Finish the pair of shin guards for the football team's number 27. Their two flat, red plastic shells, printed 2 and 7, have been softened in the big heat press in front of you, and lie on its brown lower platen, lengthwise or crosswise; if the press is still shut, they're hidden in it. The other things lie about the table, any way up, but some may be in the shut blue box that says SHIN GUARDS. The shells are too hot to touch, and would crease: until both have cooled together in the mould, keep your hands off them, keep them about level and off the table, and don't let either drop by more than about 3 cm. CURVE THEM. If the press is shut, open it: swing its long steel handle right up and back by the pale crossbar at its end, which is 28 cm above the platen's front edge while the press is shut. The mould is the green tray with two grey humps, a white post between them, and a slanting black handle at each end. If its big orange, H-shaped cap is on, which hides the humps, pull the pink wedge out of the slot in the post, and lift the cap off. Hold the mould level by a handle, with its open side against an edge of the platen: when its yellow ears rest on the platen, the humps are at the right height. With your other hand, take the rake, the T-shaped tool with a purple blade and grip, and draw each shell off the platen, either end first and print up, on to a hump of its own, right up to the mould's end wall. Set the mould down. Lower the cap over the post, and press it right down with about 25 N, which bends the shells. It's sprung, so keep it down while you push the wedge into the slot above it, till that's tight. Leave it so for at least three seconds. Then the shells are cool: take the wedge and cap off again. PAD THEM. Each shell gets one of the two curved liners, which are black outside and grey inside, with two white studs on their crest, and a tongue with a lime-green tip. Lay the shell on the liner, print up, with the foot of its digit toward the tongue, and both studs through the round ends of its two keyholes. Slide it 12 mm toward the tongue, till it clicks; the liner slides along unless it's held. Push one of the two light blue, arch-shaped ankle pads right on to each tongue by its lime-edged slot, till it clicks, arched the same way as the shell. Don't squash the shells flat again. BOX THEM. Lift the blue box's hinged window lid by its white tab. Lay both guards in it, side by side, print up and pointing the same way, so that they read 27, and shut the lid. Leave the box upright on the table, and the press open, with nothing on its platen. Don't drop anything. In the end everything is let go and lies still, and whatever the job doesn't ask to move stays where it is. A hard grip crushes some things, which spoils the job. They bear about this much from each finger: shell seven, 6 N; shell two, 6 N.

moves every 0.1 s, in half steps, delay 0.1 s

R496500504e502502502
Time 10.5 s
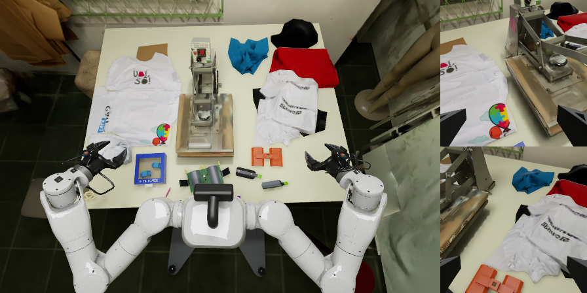C572 R596717313470556577593499537089e596712196 L391714315532555578592501461090e392711196

R485496515502494502500e511504513
R466492530506488502500e523508525
R449488543508482504500e532512538
R429484554510476505500e541514552
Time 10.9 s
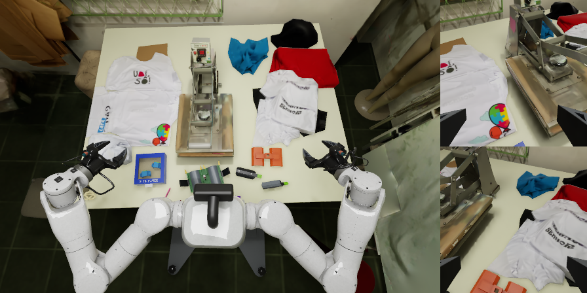C572 R591715318464553576590499543089e600713201 L391714315532555578592501461090e392711196

R410478561512472505500e546514567
R392472562512468505500e550512581
R374468561512466503500e551504595
R361464554512462501500e548496605
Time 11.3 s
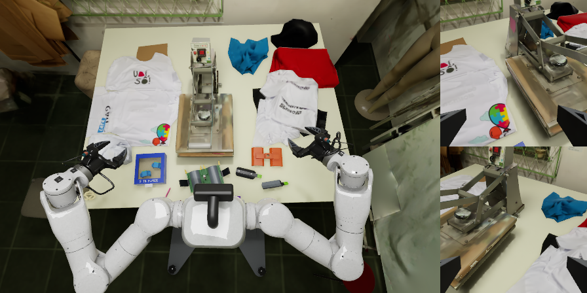C572 R571710331447546572580498560089e609715216 L391714315532555578592501461090e392711196

R345464543512460497500e542484615
R336464531510460495500e533472622
R329470514509458490500e523460627
R328478498507458486500e511446627
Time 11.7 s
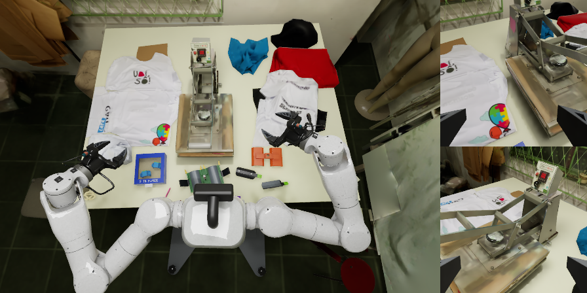C572 R539702338431543558560490579089e615710239 L391714315532555578592501461090e392711196

R331488484507460482500e497430624
R337500471505464478500e484420615
R348514461506468472500e470410606
R364530454506470468500e459402594
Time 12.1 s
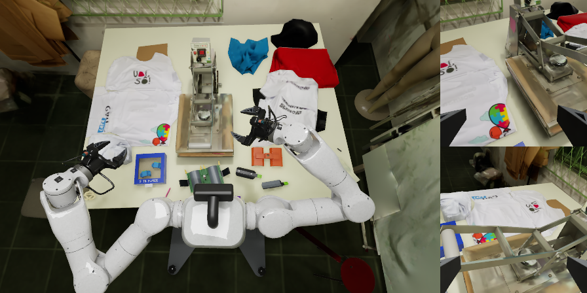C572 R507701334425551542537480591089e613695262 L391714315532555578592501461090e392711196

R383544451506474466500e447400579
R403554452506480464500e438398565
R422562456506484462500e431402550
R440566463508488462500e428406536
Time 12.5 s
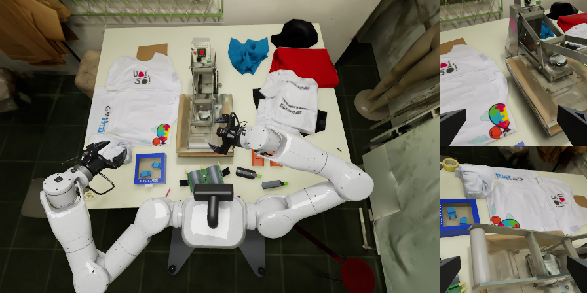C572 R486711325434567534518470594089e602676275 L391714315532555578592501461090e392711196

R458568472508490464500e427414524
R475564479508494466500e429426512
R489558485508498470500e436436506
R497550490507498474500e442448501
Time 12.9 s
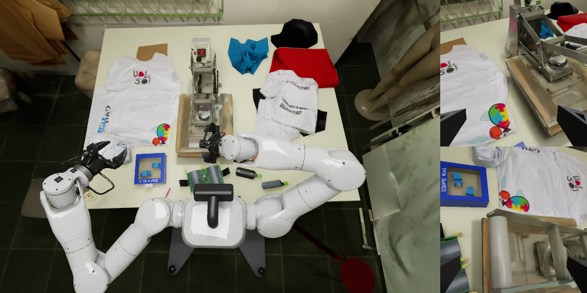C572 R480723320449578536506462592089e589661280 L391714315532555578592501461090e392711196

R500540494507498478500e452458497
R502530498507500484500e464470498
R502518498505500490500e478482499
R502508498e490492499
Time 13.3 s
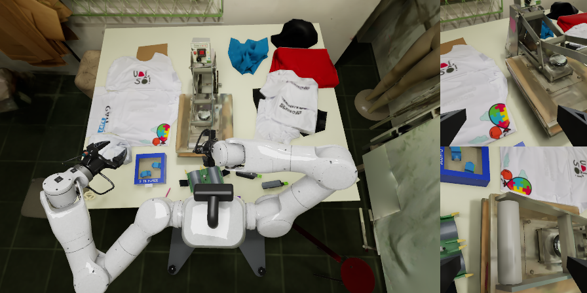C572 R480729319457582539501458591089e581654279 L391714315532555578592501461090e392711196

hold
hold
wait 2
R496512504504500500495
R492522508508500498495
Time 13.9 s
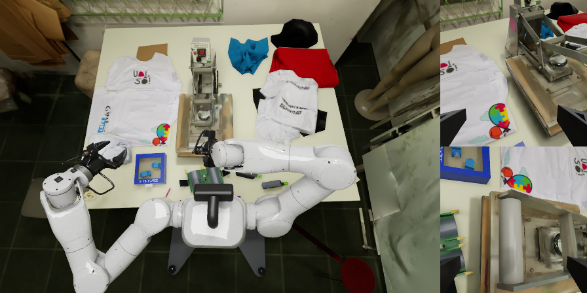C572 R480730320458581541501456590087e579653280 L391714315532555578592501461090e392711196

R490530503508500498495
R490530503508500500495e470482498
R492530504508498498495e468482500
R494528508510500497495
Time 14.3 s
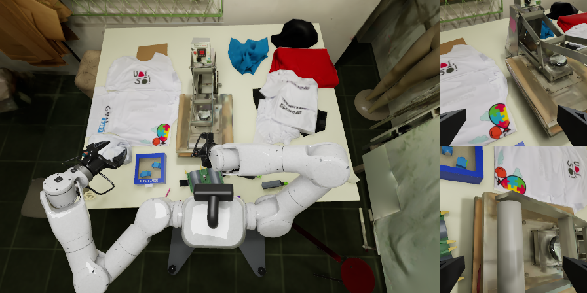C572 R478735322458578546501450587080e575652281 L391714315532555578592501461090e392711196

R490528507510500499495
R494524502504500500495
R494522504504500500495
R489522509508500500495
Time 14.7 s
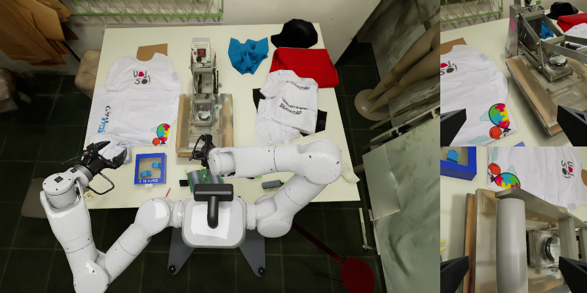C572 R476739323458575551502445583074e569650283 L391714315532555578592501461090e392711196

R487528509510498499495
R487528511510498499495
R489528511510500499495
R489526511510500499495
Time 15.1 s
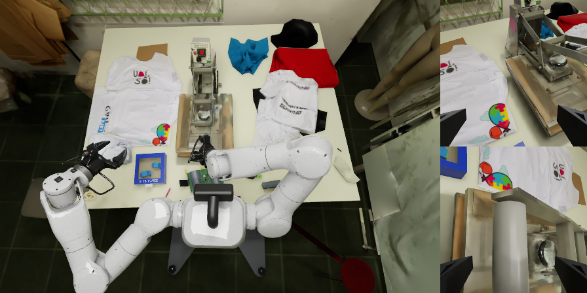C572 R473744327458571557501438578067e564651287 L391714315532555578592501461090e392711196

R492522506506500498495
R496512502502500500495
R498504500500500500495
R500500500500500500495
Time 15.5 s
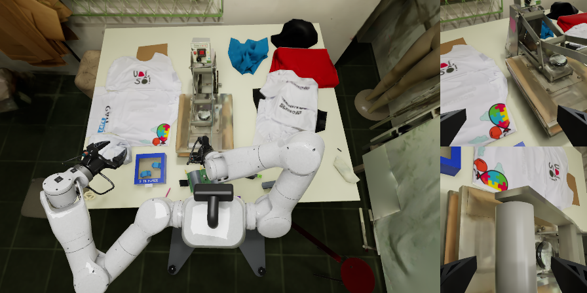C572 R473746327459569559501435576061e559651289 L391714315532555578592501461090e392711196

R498500500500500500495
R498500500500500500495
R500500500500500500495
R500500500500500502495
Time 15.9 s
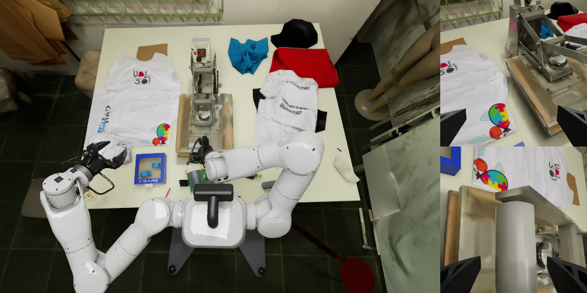C572 R472746327459569559501435576054e559651289 L391714315532555578592501461090e392711196

R500500500500500502495
R500500498498500500495
R500500500500500500495
R500498502500500500495
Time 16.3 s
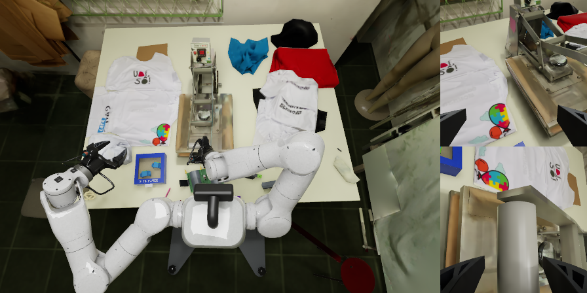C572 R473746327459569559501436577048e560651289 L391714315532555578592501461090e392711196

R500500500500500500495
R500500500500500500495
R500500500500500500495
R500500500500500500495
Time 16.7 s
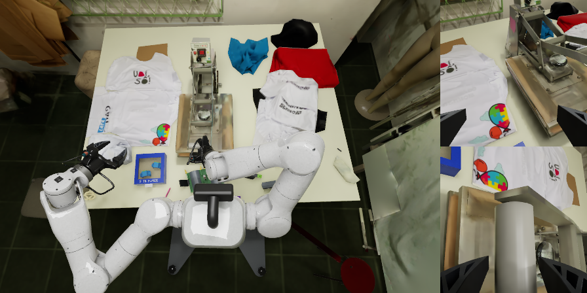C572 R472746327458569559501436577041e560651289 L391714315532555578592501461090e392711196

R500500500500500500495
R500500500500500500495
R500500500500500500495
R500500500500500500495
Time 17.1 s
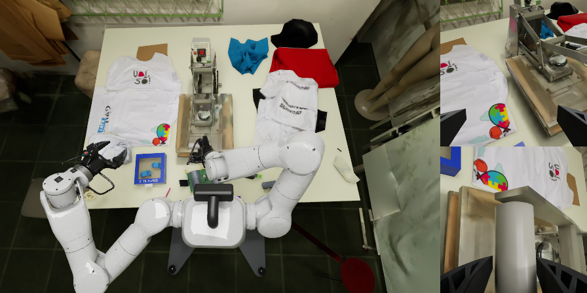C572 R472746327458569559501436577034e560651289 L391714315532555578592501461090e392711196

R500500500500500500495
R500500500500500500495
R500502498500500500495
R500502498500500500495
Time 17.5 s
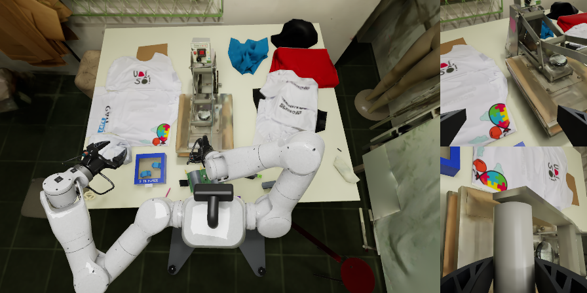C572 R472746328458569559501435576030e560651289 L391714315532555578592501461090e392711196

R500502498498500500495
R500502498498500500495
R500458506508496502508
R499412514518494505500
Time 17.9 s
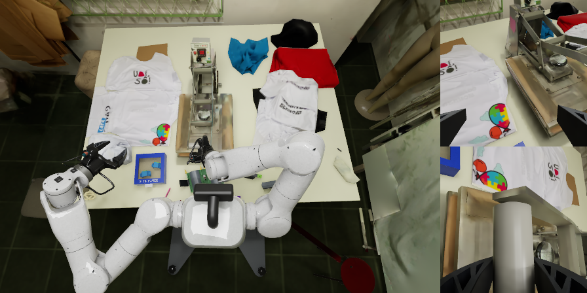C572 R472744328458569559500435576030e562650287 L391714315532555578592501461090e392711196

R499386524524494507500
R498382532524494507500
R498382540522498507500
R497378548520500505500
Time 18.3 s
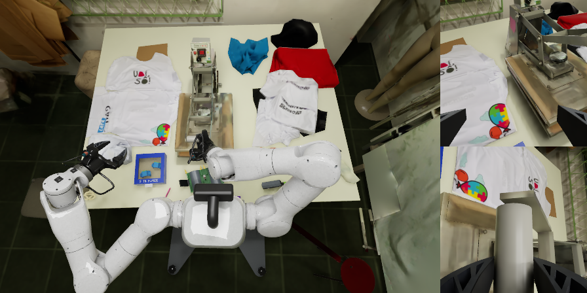C572 R472724331453560565498426567030e570648278 L391714315532555578592501461090e392711196

R499376558516502505500
R498370566516504507500
R500372572512504507500
R502376572508504504500
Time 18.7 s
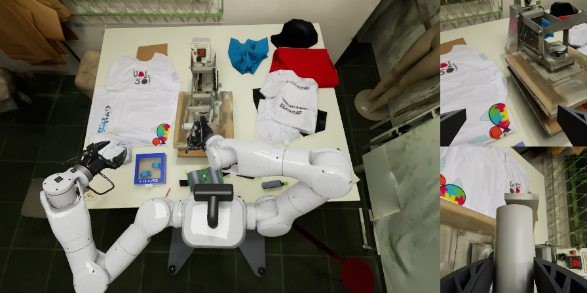C572 R472705339452557567498423564030e574646273 L391714315532555578592501461090e392711196

R504378578506506504500
R503382582504506504500
R505390586504504504500
R505394590504504504500
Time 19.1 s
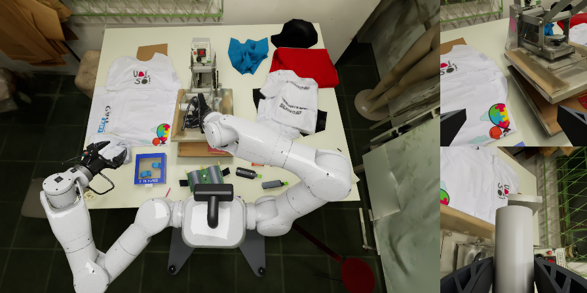C572 R471685352451558566498424565030e570645272 L391714315532555578592501461090e392711196

R507402595506504504500
R507408597508504502500
R508414599510506503500
R508418601512506503500
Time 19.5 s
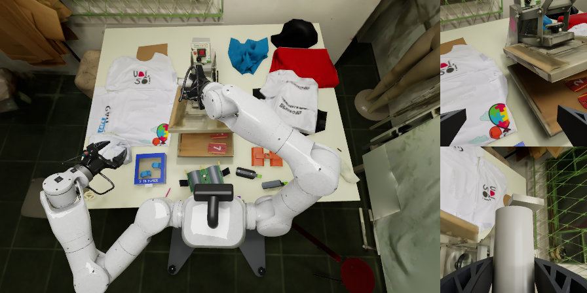C572 R471668368451556567499423563030e562644276 L391714315532555578592501461090e392711196

R508424603514504501500
R510428605516504501500
R510450577512504501500
R509472549506504500500
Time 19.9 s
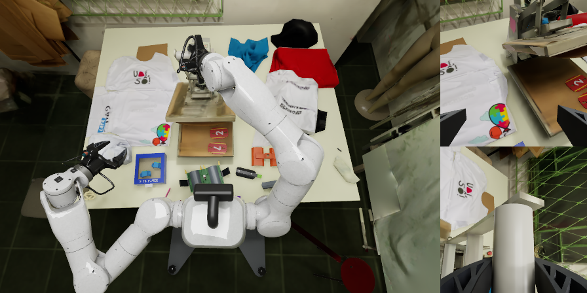C572 R471655385451550572499418557029e553645282 L391714315532555578592501461090e392711196

R508480535504504500500
R508480537506504502500
R506480536506502502500
R506480534506502500500
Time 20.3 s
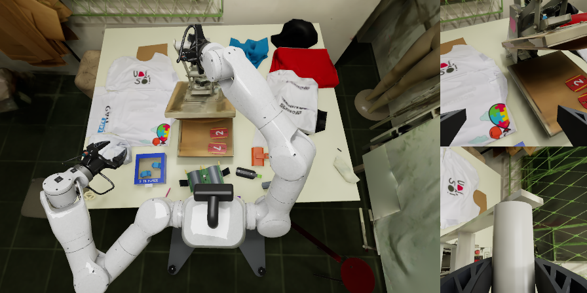C572 R471652391451548573500417555030e549646285 L391714315532555578592501461090e392711196

R508482535506504500500
R506484528
R507490516
R507494510
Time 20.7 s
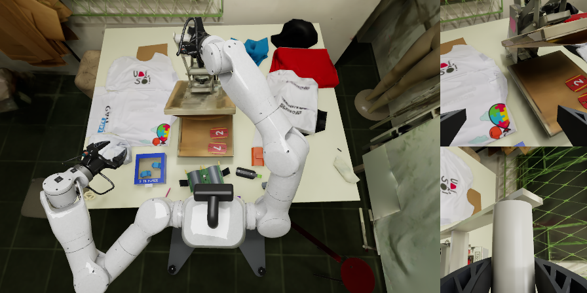C572 R471650395452547574500416554030e546648287 L391714315532555578592501461090e392711196

R506496506502502500520
R506496506502502500520
R504496504502500500513
R504496504
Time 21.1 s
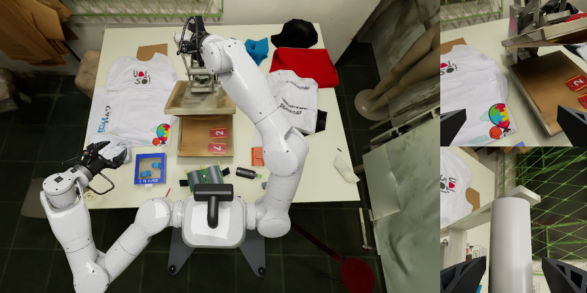C572 R472650395452546574500415553049e545648288 L391714315532555578592501461090e392711196

R502498502
hold
hold
R515484479
R529468456
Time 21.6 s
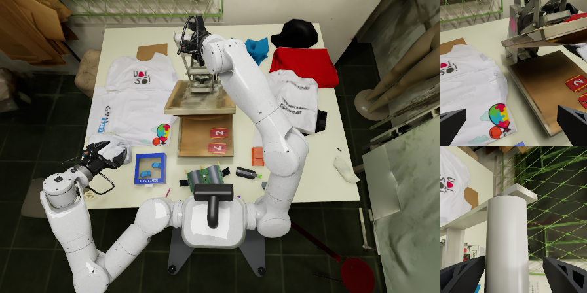C572 R473649395452547574500415553049e547647286 L391714315532555578592501461090e392711196

R537450442
R533452442
R518472465
R505488486
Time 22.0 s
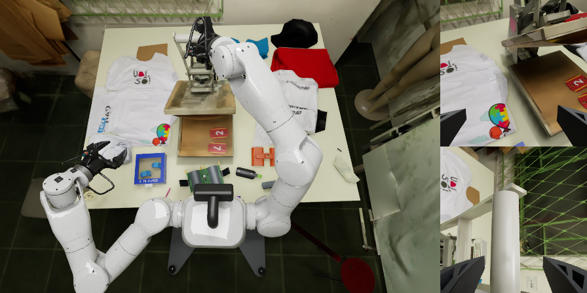C572 R480641385452546575501415552049e553644280 L391714315532555578592501461090e392711196

R498500496
hold
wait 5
R504504496498500500500e504500498
R519514487494502502500e517498489
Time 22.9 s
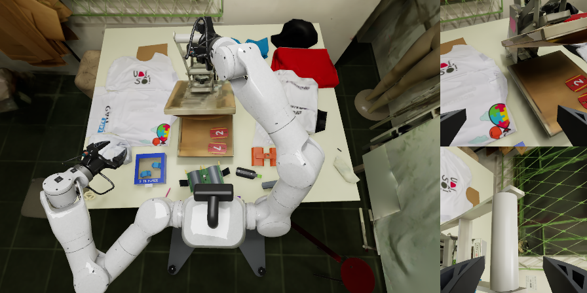C572 R480641384452547574500415553049e555643278 L391714315532555578592501461090e392711196

R540528474488504501500e535496478
R558544463482504501500e554496467
R569562450478504503500e568500458
R576576434474504507500e581504448
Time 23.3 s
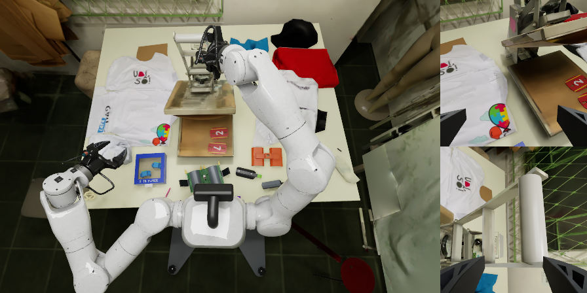C572 R489650377453555569503422563049e564643272 L391714315532555578592501461090e392711196

R575590418469502508500e587512443
R567598406467500508500e587520443
R554606393465498508500e585530445
R540604386465496508500e579536446
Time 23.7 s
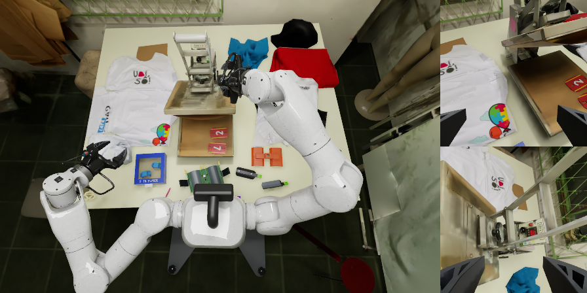C572 R502669358449566555508439579049e580647262 L391714315532555578592501461090e392711196

R526600385467494510500e571540452
R516590391471492510500e562540457
R509574404476492507500e550538469
R504554426482492505500e535530478
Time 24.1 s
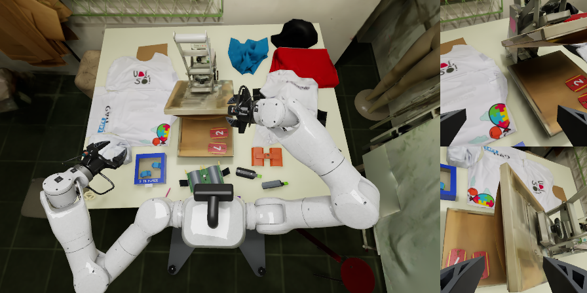C572 R506687335443573538507458590049e592653253 L391714315532555578592501461090e392711196

R501532454490494503500e521518487
R501514482e508508494
R500504496
hold
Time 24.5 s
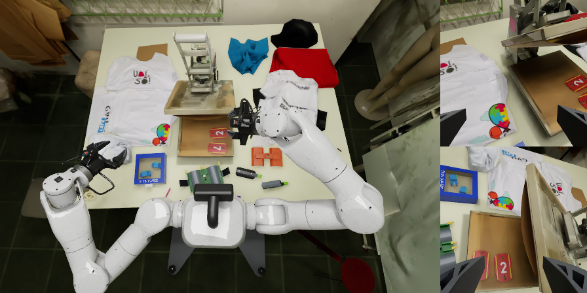C572 R506691330441573533505462592049e596657251 L391714315532555578592501461090e392711196

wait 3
R502506506e500500504
R509524519496502500500e503506514
R520552535494502502500e510514529
R529582552492502502500e516524541
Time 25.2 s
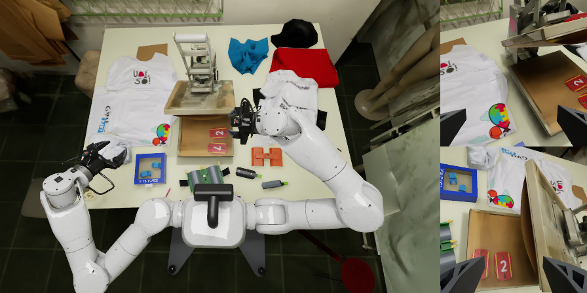C572 R508696333441574533506463593049e597659254 L391714315532555578592501461090e392711196

R537612556488502501500e519534551
R541640552484502501500e523544555
R546668541480502503500e525554557
R549692523478500503500e527564554
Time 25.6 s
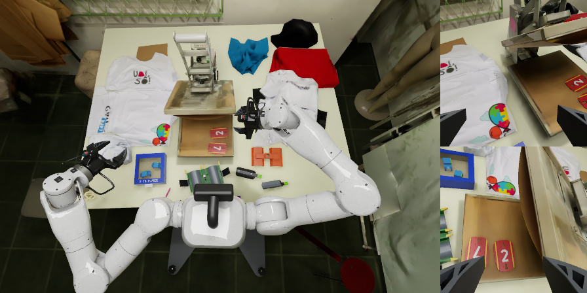C572 R516722345441576527507471595049e601667264 L391714315532555578592501461090e392711196

R550712497476500501500e527574548
R548724467474500503500e528580538
R542726432472498504500e527584528
R540720400472498504500e525584515
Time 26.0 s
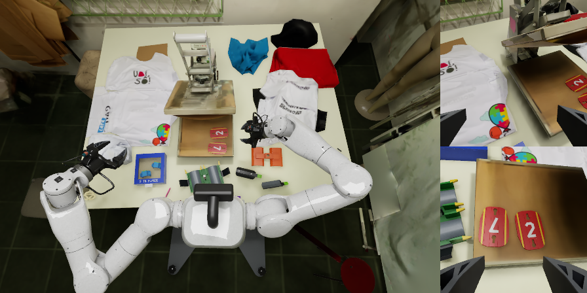C572 R526766340439578515506486599049e607682272 L391714315532555578592501461090e392711196

R531704370472496506500e524582505
R525684345470496506500e520576495
R520656331469498508500e519570487
R512626326471498508500e515560479
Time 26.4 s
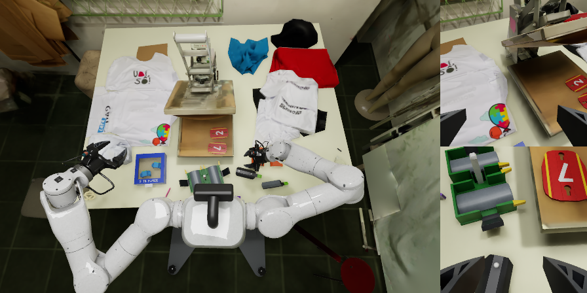C572 R532803312436577498504505600049e611696272 L391714315532555578592501461090e392711196

R507598332473498509500e513552477
R503570346477498509500e511540477
R501548370481498509500e507530478
R498530400486500507500e505522484
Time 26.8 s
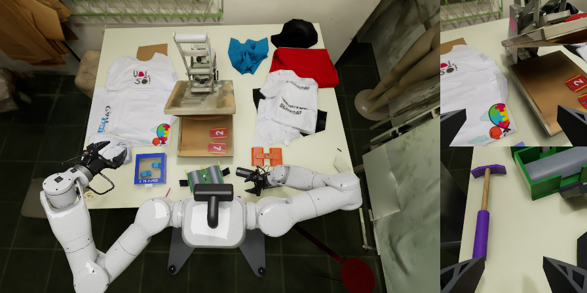C572 R533819282431571486501520598049e613705268 L391714315532555578592501461090e392711196

R499516442490500503500e503512490
R499506474e502506496
R498500496
hold
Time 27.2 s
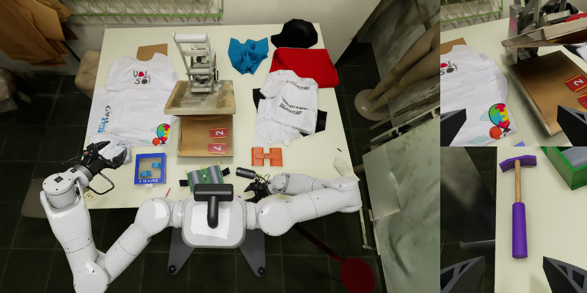C572 R533821274430570483501525597049e614707266 L391714315532555578592501461090e392711196

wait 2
L502502502e498500502
L509510511498502494500e494502508
L523520521497506488500e485504517
L532530532495510482500e477506525
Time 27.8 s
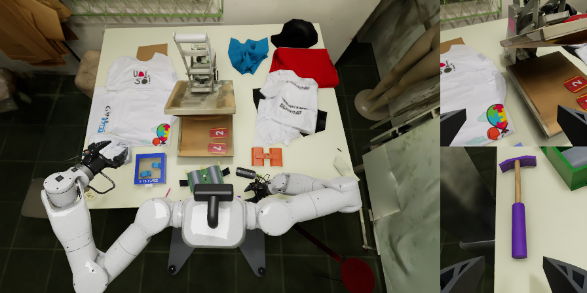C572 R533821274430570483501525597049e614707266 L393716317535554576591497460090e390711198

L542540538493510478500e470508532
L554550545491512473500e468510540
L567558548488514471500e463510548
L578566546484516469500e461508558
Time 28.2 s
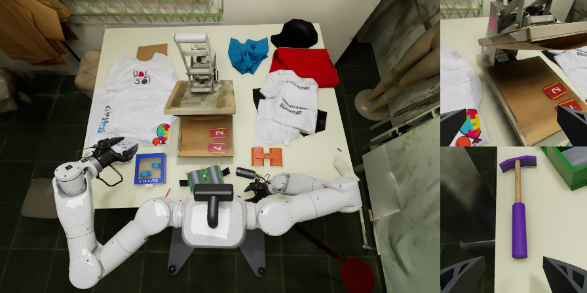C572 R533821274430570483501525597049e614707266 L403726326550551570586478454090e384712205

L588576543478516469500e460506564
L596586537472516470500e460504570
L603596526468516472500e464502574
L605604512463514476500e468500576
